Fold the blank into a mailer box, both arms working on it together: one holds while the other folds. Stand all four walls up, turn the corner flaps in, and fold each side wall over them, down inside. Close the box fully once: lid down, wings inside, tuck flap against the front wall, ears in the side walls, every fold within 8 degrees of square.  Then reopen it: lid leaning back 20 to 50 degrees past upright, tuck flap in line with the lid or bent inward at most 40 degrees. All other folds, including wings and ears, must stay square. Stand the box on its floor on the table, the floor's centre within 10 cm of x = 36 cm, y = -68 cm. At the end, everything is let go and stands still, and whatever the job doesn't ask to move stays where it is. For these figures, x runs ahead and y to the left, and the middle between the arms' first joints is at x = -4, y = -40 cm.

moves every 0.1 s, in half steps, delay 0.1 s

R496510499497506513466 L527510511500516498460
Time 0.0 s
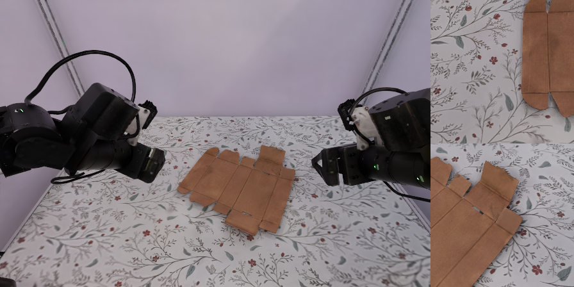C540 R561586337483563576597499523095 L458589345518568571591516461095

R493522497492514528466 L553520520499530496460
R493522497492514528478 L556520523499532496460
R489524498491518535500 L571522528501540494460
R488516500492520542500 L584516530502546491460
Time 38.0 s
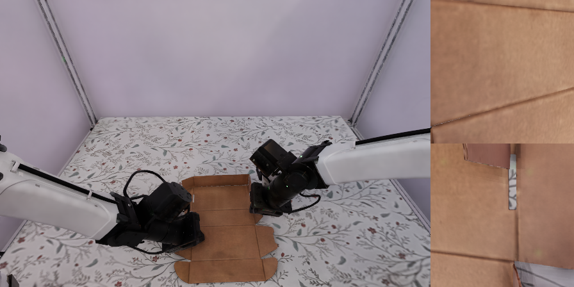C540 R524640340471593521595530502025 L489644324556578527581442500000

R519514492500502451500
R515512493501502455500
R517508492503502463500
R513502493503500475500
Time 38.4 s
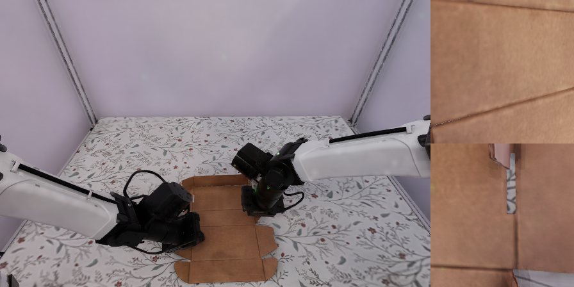C540 R523642340488597521599512502025 L489644324556578527581442500000

R509498494503500485500
R507494496502500489488
R504494499502500491488
R506494499502500491492
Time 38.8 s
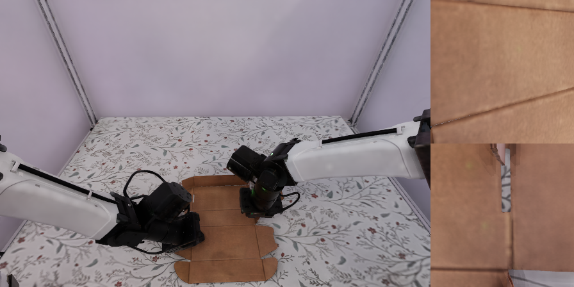C540 R523642340492597521600508503014 L489644324556578527581442500000

R507496496502500491500
R507496496502500491500
R507498496502500491500
R505498497502500491487
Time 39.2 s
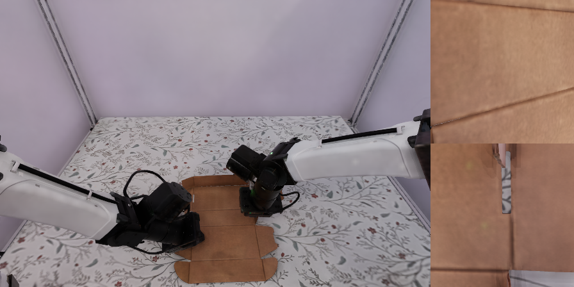C540 R524642340493597522600506502013 L489644324556578527581442500000

R503498495501500496487
R504498497
hold
hold
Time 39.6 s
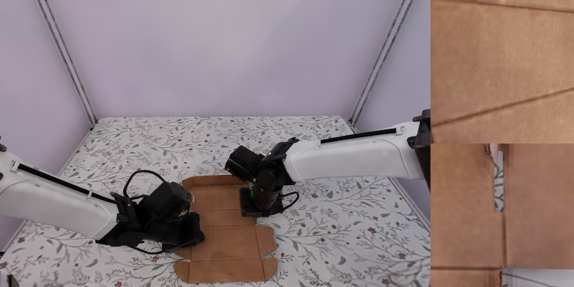C540 R524642340496597523600504503001 L489644324556578527581442500000

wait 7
R501500496498500500522
R503500493498500498522
R500474492495498505540
R496446491495496513523
R490416490494494530514
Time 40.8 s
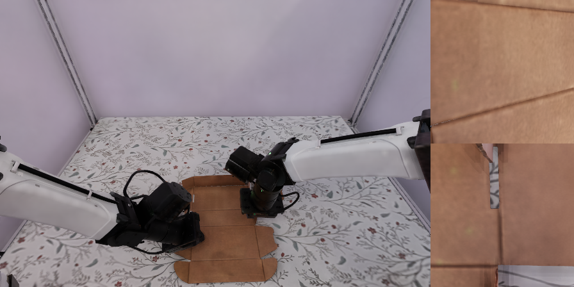C540 R525642338496598520600503502044 L489644324556578527581442500000

R482388493497494547500
R493386485499494557500
R510406471498494558500
R521446453497492556500
